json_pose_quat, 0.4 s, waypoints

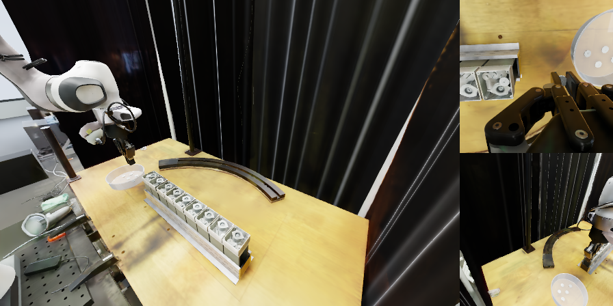R 411 162 161, 2 0 -100, -2 100 -1, 14. Camera 250 -518 501, 65 58 -48, 66 -75 -2
{"arm": {"position": [0.411, 0.162, 0.161], "rotation": [0.010, -0.010, 1.000, -0.003], "gripper": 0.014}}

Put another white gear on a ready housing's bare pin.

{"arm": {"position": [0.427, 0.010, 0.164], "rotation": [-0.001, -0.020, 1.000, -0.002], "gripper": 0.000}}
